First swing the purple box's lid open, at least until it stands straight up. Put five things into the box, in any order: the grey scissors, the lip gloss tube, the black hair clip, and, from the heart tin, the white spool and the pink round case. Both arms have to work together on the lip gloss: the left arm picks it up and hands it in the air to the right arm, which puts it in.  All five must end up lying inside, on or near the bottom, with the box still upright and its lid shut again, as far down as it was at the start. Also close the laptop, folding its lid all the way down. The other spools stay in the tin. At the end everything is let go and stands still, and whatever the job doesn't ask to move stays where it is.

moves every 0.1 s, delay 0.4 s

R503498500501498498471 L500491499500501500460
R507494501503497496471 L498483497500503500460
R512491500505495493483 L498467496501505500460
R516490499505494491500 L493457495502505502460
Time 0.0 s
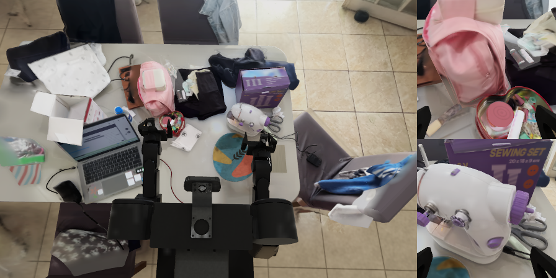C571 R555757349503534594600503496099e563769232 L443761368502537593600500498100e429771251

R520492497504495490500 L492451496504505502460
R519491498505494490500 L493453495504505502466
R518491498505494490500 L493454495503505503485
R520491498505494490500 L492454495503505503500
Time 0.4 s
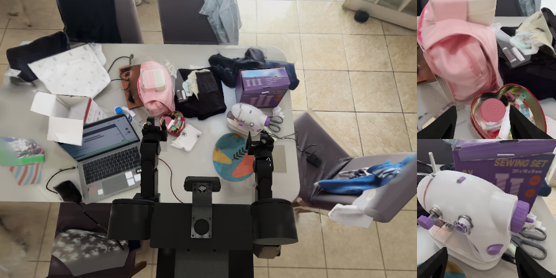C571 R556754349499529596600497502068e568768231 L444756366508540591600497492042e427771253

R522489498506492488500 L487457496501506506500
R525489498506491486500 L482463495499507510500
R529490502507491485500 L474475498498507515500
R529491505507491485500 L471486499497506518500
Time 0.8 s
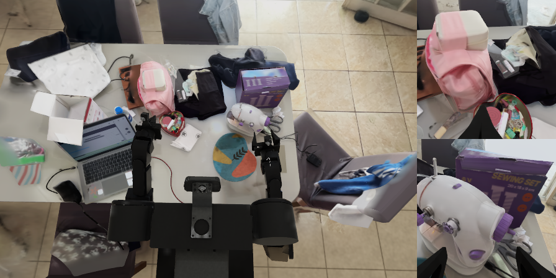C571 R561750349492522597598484511069e581763229 L443741364516539591599498484000e420769259

R531495512506492485500 L470495499494506518500
R533495517507492485500 L470497500493506518500
R535495521507492485500 L467497502493505519500e446459504
R536491524508492485500 L468497502493505518500e447454502
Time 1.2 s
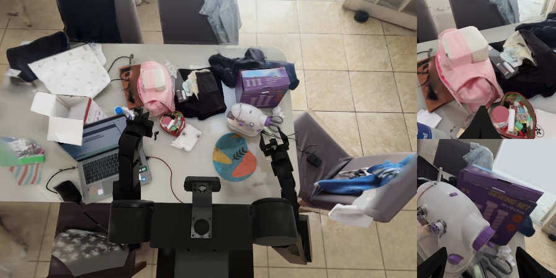C571 R567744348481513597591465523069e595755228 L438731363520545587596510472000e406762267

R536488525509492485500 L469499501493506519500
R535490525508492486500 L471499501493506518500
R534490524508492486500 L471499501492505518500e462451501
R533491524508492486500 L469497501493505518500e462445501
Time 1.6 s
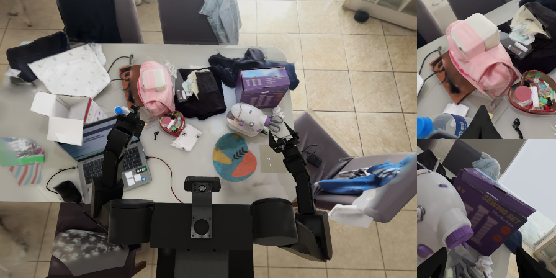C571 R576743352468508594578446532069e609745232 L428730362517556581587529461000e388750269

R531493524507492486500 L466497500493506520500
R531493525507492486500 L469499501492505518500
R526493528507492486500 L471499501492505517500
R521494531507492486500 L470496501493505517500e480451502
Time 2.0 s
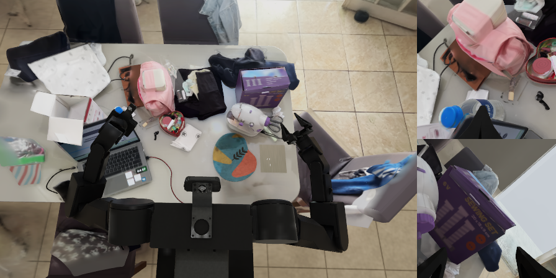C571 R587738360455504589560427533069e619736241 L419730362510566574574545450000e373734269

R514494534507491487500 L468496501493505518500e482450501
R511494537507492487500 L466496499492505520500
R510494538508492487500 L469497501493504517500
R509495537508491488500 L472498501493505516500
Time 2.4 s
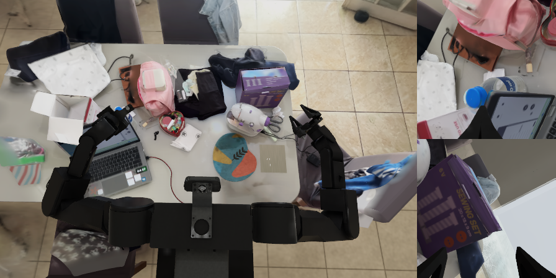C571 R594737368443505582538413532069e625728252 L410730362501574567555556438000e364718270

R508497537507492489500 L474496501496502513500e494475501
R505498535506494491500 L480495501498500508500e495477499
R504498525504496494500 L486497498498500506500
R505498520503497495500 L492498500499499503500
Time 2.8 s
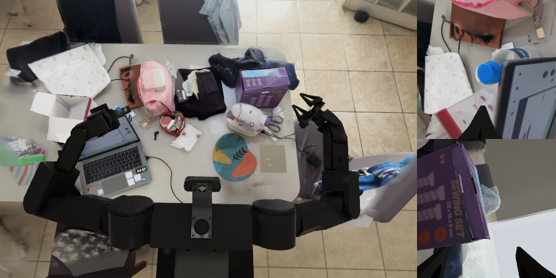C571 R596735381432509572514404526069e625724268 L400730362489579561534560428000e360704272

R505499518503497495500 L494498500
R503496518504497496500 L495497501e498490499
R502497515503497497500 L495497501e498488499
R503498512502498497500 L493496499
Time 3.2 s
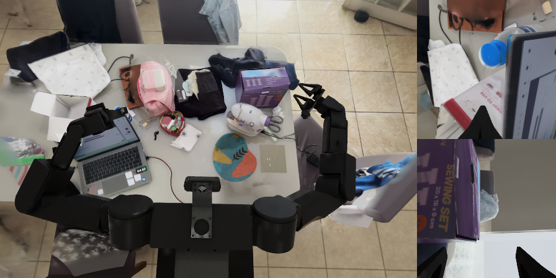C571 R597734391426514566499402519069e623721282 L395729362483579558526561425000e358698272

R503497510 L495498500
R502496509501499499500 L499500500
R501497509502498498500
R501496512502499498500
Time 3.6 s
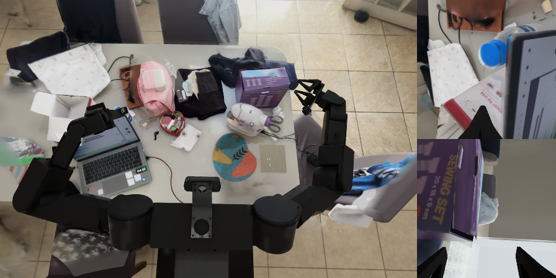C571 R598734396423516562491401514069e621719289 L395729362482579558525561425000e358696273

R501496509502499498500 Le498490499
R502496506 Le499491499
R502497503 L498498499
R501497503
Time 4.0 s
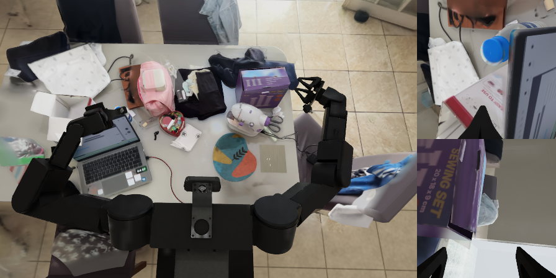C571 R598734399422518560487402512069e620718293 L394729362481579558526561425000e358696272

R500496503 L503501500
R500496503 L502501500
R500497502 L502502500
hold
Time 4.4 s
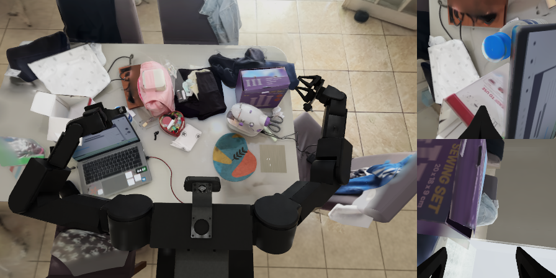C571 R599734400422518560486402511069e619717295 L393728362480579558526561425000e358693272

hold
hold
hold
hold
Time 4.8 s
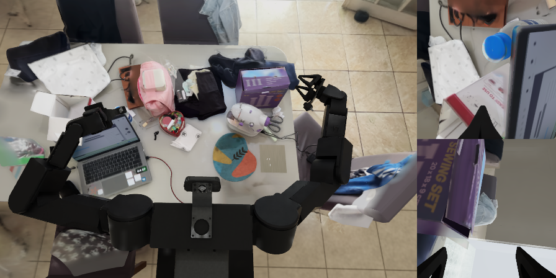C571 R599733400422518560486402511069e619717295 L393728362480579558526561425000e358693272

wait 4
R497500502 L496505503499500499500
R495500504 L493510506497500499500
R489501508 L488522509493499498500
R486501511 L487531512492499496500
R484501512 L493532502492499496500
R484501512 L498528491492498497500
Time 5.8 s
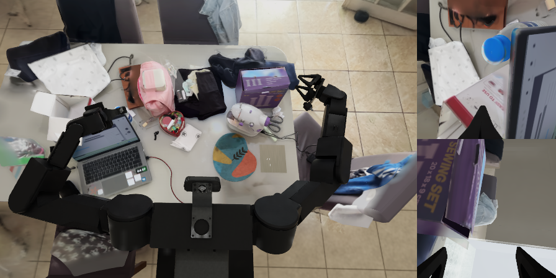C571 R598733401422518560486402511069e618717296 L393729363481579558525561425000e358694272

R485501510 L505516478493499498500
R485501508 L510510469493500498500
R487500506 L511499463495502499500
R487498505 L513499458493502500500
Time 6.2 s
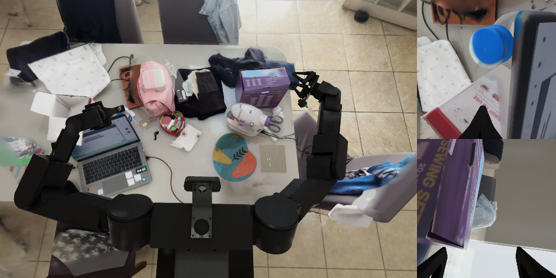C571 R593734405422517560486402510069e616718299 L390738365484585551527553420000e359696275

R491497503 L510503467493502501500
R493494501 L511507468493502500500
R494490501 L513509462492501498500
R494488501501500500500 L513510459492503500500
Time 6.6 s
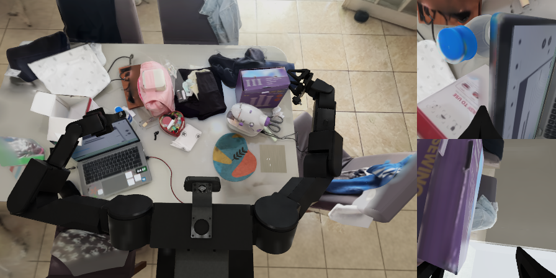C571 R588735408422518560486402511069e613718302 L393738356487588546532548418000e357692270

R495484501502502500500 L514515459491503500500
R497480501502503501500 L516519457490502499500
R498479500503502501500 L516521456490503499500
R502478501503503501500 L517524455489503498500
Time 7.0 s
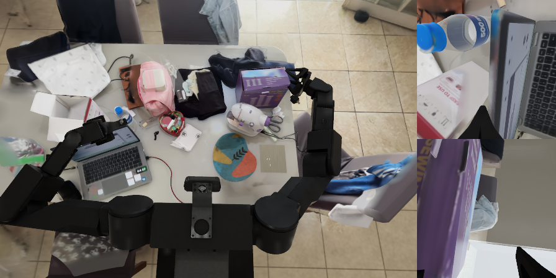C571 R586734409422518560486402512069e613718303 L396737346488590542532544416000e356684265

R505474502503505502500 L515523457490502498500
R504471502504505502500 L514522460490502498500
R503471503505504502500 L514524462490502498500
R503472505505504502500 L513527465491502498500
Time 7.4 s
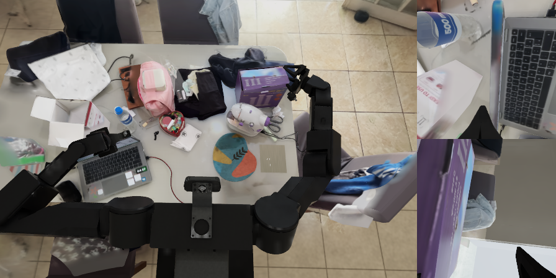C571 R583730411424518563487402513069e613718303 L400740334489593536533538413000e356674260

R503474505504504502500 L512527465491502498500
R501475506504504502500 L511529466491502498500
R500477507504504501500 L510531468491501498500
R500479507503503502500 L510530471491500498500
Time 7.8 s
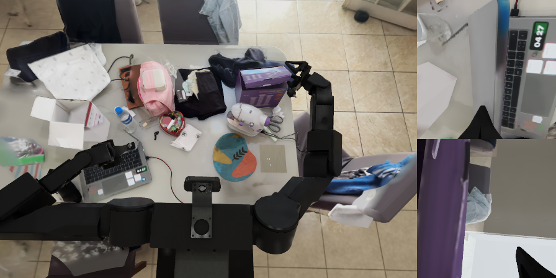C571 R584725413428515568490401512069e614718302 L404748322492596528533529410000e356669260

R497480509503502502500 L512533474491501497500
R496482512504502502500 L512536476491501496500
R498486510503502502500 L509531480492500496500
R502491512502504502500 L505531484492499497500
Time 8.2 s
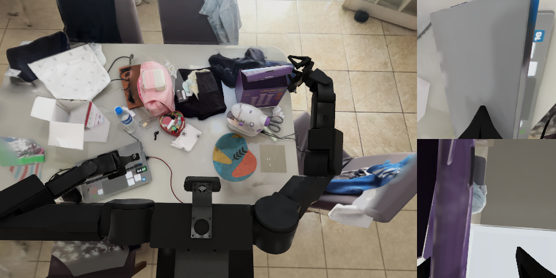C571 R585719416433514573491401510069e613717303 L407758312493598520533521408000e356670262

R503492515501505502500 L502532487493500498500
R502492511501503502500 L502525490494499498500
R500493512502502502500 L501521492495499499500
R502497515501504502500 L500520494496499499500
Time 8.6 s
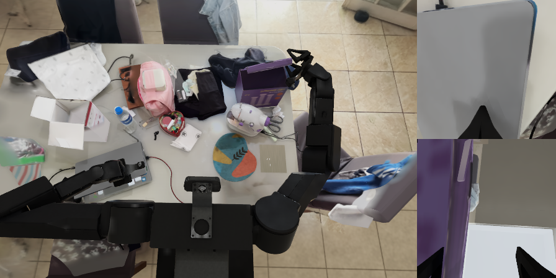C571 R583714420434510574493401507069e611715307 L410768305497599512532512406000e356678265

R500498519500505502500 L501524493496499499500
R499498517501504501500 L500521493497499500500
R501499512 L500515494
R502503510499502501500 L500511494
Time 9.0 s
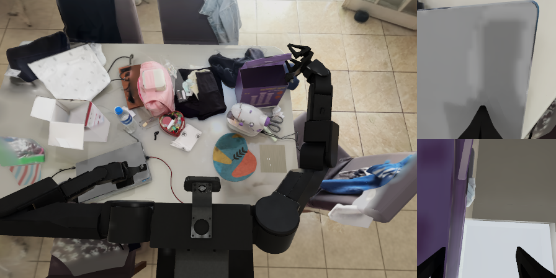C571 R583712425437508577495400505069e609714310 L411776303499600507532507405000e356685266

R502504508 L499509494
R500504508500502501500 L500508494
R499503508500502500500 L500508494
R500504506 L500507494
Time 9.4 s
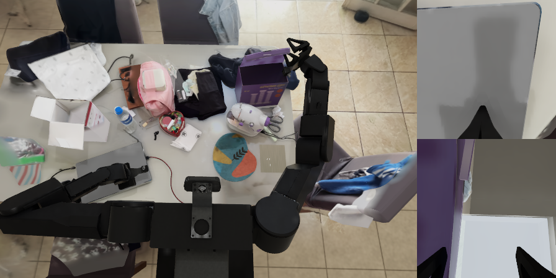C571 R583711431440506580496400504069e605712315 L411781303499600506532506405000e356690266

R501502506500502500500 L500506494
R501502506 L500505494
R500502504 L500505495
R500501502 L500505495
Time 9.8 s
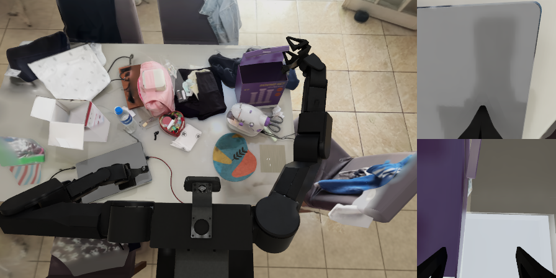C571 R583712434442506581497400504069e603711317 L411782303499600506532506405000e356690266

L501504496
L500504496
L501504496
L500504496
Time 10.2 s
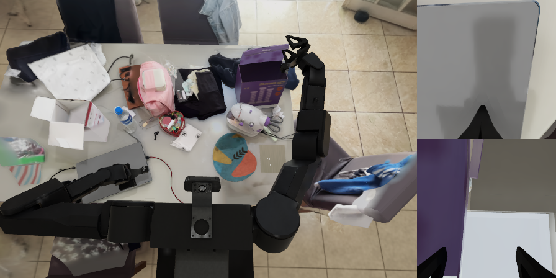C571 R583712436443505582497400504069e602711319 L411783302499600505532505405000e356691266

L500504496
L500504496
R505500494500501500495 L500495496498500499507
R509500488500501500495 L500487496
R515497477500500500494 L501474502
R525502469498501500494 L501462510501501502500
R523500474499502499494 L504467514504501501500
R517499477497503498494 L509476523506502501540
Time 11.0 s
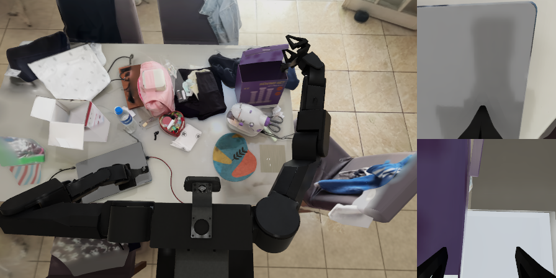C571 R583712435443506582497400505066e603711318 L412783302500600504533504406000e356690266

R511498478493504499494 L511483529504502502540
R509500477494503498494 L517485535506501499529
R514499478494504498494 L518490537506501499509
R513501479492505498494 L511492536504500502500
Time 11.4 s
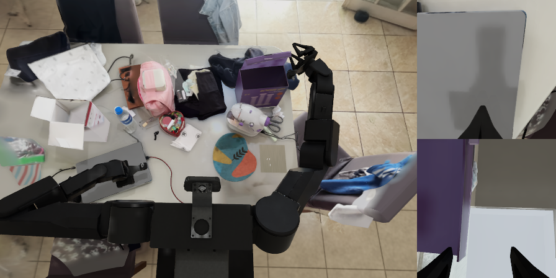C571 R590713427446510583496401509057e610714309 L411773303497600502533503406005e356686266

R510501479491505498494 L516491543506500500500
R510501478491505498494 L516492542506501500500
R511501478491505497494 L513492542505500501500
R512502479491505497494 L512493541505500501500e511512532
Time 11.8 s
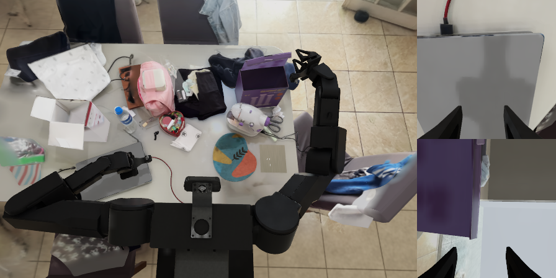C571 R593715420452522585495403522047e615714303 L416769313494600506530508405039e358695269

R512501479491506498494 L510497541504500501500e510504533
R512502478491506498494 L503500539504501503500
R511501479492505497494 L503504538503500502500
R510503480491505497495 L502507537502500501500
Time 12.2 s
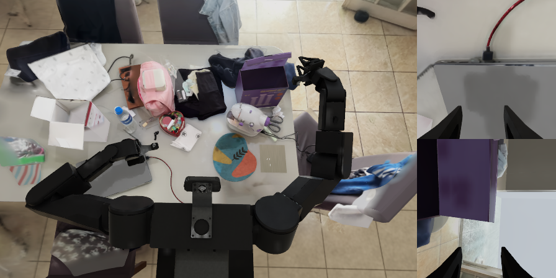C571 R597717414459536584495407538038e619712299 L422767328492599513528514405039e362707278

R509503480490505498500 L497507540503499502500e510497527
R508501481491505498500 L495508540503499502500e510492528
R506501482492506498500 L492508540503500503500
R502503483491506498500 L495510539
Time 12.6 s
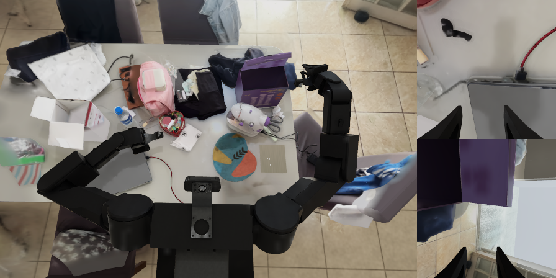C571 R601720407468550581497414552029e621711296 L425768342490598517526519405039e366710288

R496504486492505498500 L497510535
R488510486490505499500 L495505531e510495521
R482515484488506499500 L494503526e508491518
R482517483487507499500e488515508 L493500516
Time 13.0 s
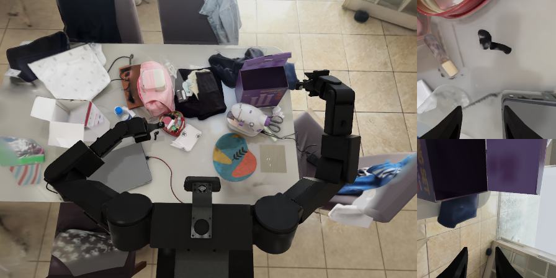C571 R605724399478564573500425566027e621711295 L425772356488597521525523406039e371709297

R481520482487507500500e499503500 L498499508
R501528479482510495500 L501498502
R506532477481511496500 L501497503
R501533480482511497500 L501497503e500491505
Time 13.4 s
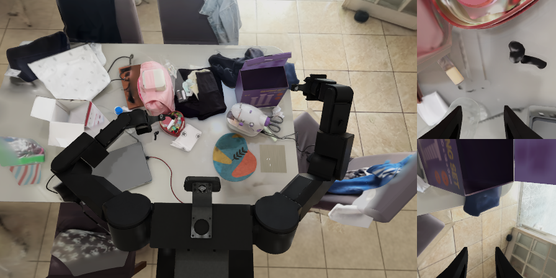C571 R601728393487576563505437577027e617715299 L424776366488597521526523406039e375709304

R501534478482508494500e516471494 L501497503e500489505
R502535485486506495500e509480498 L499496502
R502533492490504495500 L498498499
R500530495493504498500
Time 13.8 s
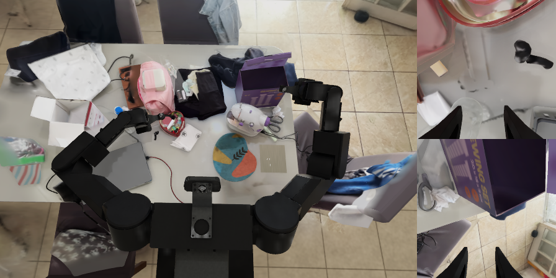C571 R594736387494588547515454588027e617714300 L423776367488597521526523406039e375709305

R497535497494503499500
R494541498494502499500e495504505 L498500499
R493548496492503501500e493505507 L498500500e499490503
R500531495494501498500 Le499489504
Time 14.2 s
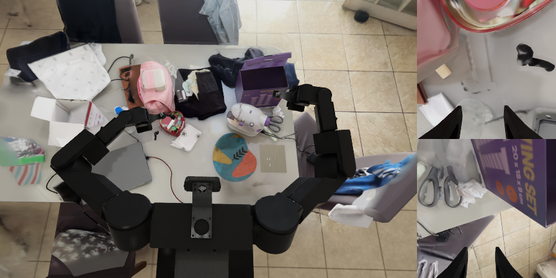C571 R594748382502595532521469593027e619709300 L424775368488597521525524406039e375707306

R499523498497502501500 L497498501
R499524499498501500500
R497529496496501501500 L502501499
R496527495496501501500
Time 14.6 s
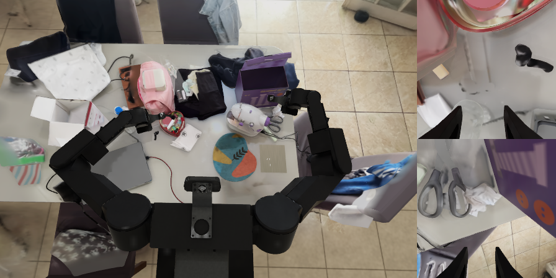C571 R593761382505597525523475594027e617711302 L424776367488597521526523406039e375706307

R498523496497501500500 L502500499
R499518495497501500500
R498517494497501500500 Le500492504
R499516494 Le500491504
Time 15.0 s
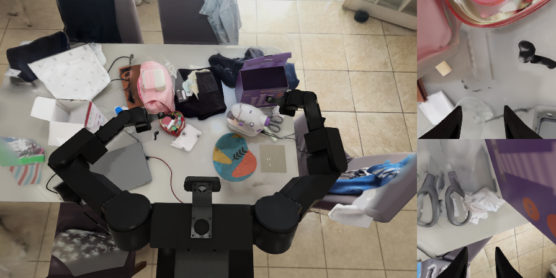C571 R592768384506597523525476594027e615713304 L423775368488597521526524406039e375704307

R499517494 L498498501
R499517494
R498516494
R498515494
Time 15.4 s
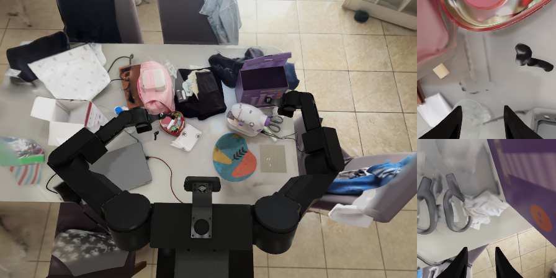C571 R592772384506597522526477594027e613714305 L424775367488597521526523406039e375703308

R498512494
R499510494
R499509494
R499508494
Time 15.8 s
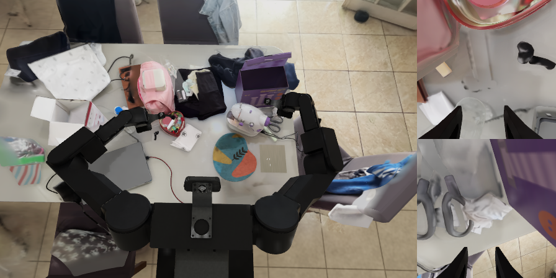C571 R592775384506597522526477594027e613715305 L424775368488597521526524406039e375702308

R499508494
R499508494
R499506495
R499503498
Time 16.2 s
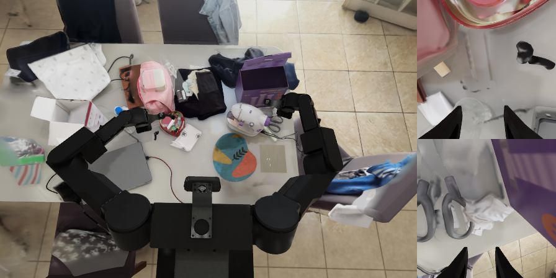C571 R592776384506597522526477594027e612716305 L423775367488597521526523406039e375702308

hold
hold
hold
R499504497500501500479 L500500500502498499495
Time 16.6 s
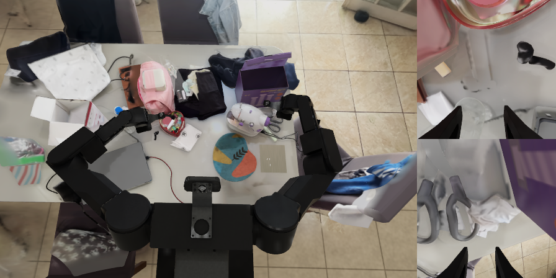C571 R592778383506598520526479594027e612716305 L423775368488597521526524406039e375702308

R499508495500502500479 L501500500504496498495
R498516491499503501491 L502501497507493496500
R497518490500505501506 L503503496509491493500
R496517493501503500506 L504505492509491492500
R495515496501501501505 L503504493510490492500
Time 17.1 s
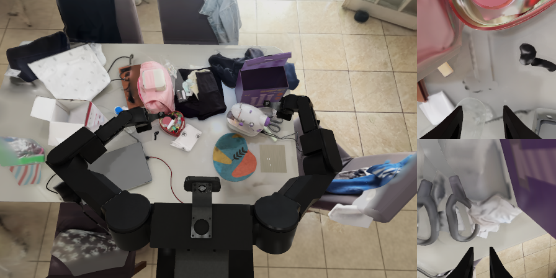C571 R592779382507598520527479594008e612717304 L424775368488597523529525408036e375702307

R498508500501500501505 L506503493510490491500
R500507499501500501505 L506504493509490491500
R506504495501502500505 L505503494509490491500
R510502491500503499505 L505503494510489492500
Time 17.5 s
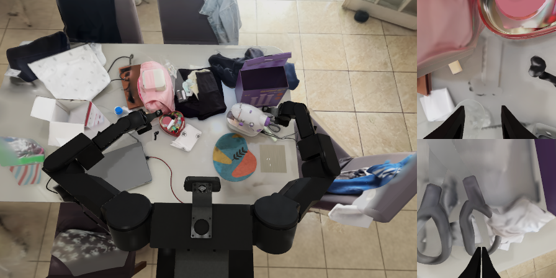C571 R592788378508598518533480592001e612721301 L424774369494593535545534417034e372704302

R512498490500505500505 L504503494510489492500
R516495490501507500505 L506505494509490491500
R517494491501507499505 L503505498510490492500
R515492492501506499505 L502507500510489492500
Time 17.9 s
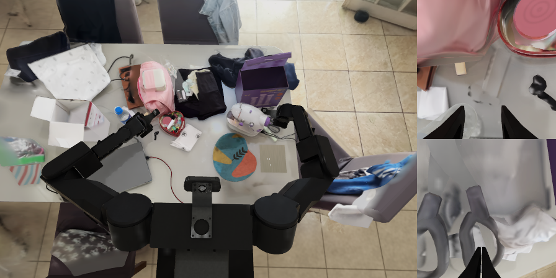C571 R591791377507598519534480592001e612723300 L425774369499587549563539432034e370707297

R509486498501503500505 L503509501510489491500
R505480503502502500505 L506510502510490490500
R506476512503501500525 L508510502509490490500
R507474518503500500525 L506511503509490491500
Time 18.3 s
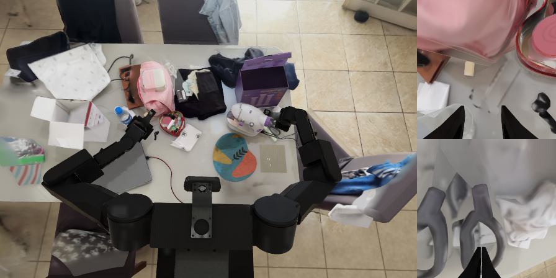C571 R595791373509598517541481589001e614724297 L424774370499578562578540451034e369712292

R508478517503501500515 L505509501505494494500
R509482515503502500500 L504511501505493494500
R508488511 L499509505509490492500
R507489510 L501515504509488490500
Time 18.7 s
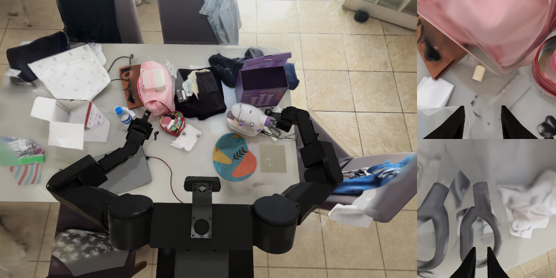C571 R595788372509598516543482589018e615723296 L423775372497568574589535471034e371718290

R504489510 L502518503507488491500
R501492506 L502514502504493494500
R501493506 L501512502502495495500
R501493506 L497511502503493496500
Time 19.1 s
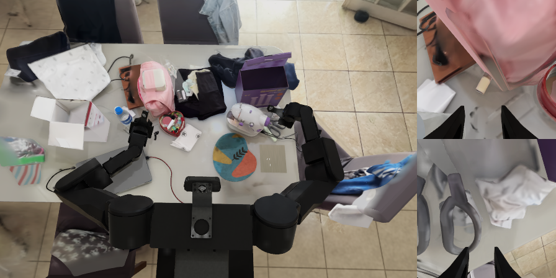C571 R598785376510598517543481588025e615721297 L423775375495557582595529486034e373725288

R501493506 L498513503504492495500e514523492
R501493505 L503515500503495495500e513522491
R500495503 L500515499502495496500
R500498502 L498511501502495496500
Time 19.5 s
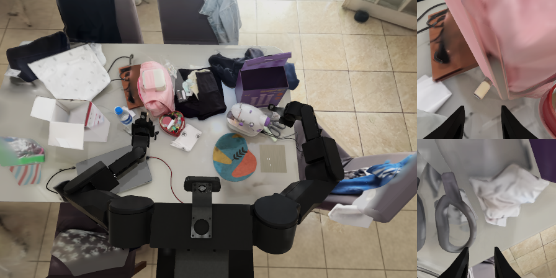C571 R598784376510598517544480588025e615720298 L423776377491551586598521498034e377732286

L499509500501496497500
L502510497
L502510496
L502509497
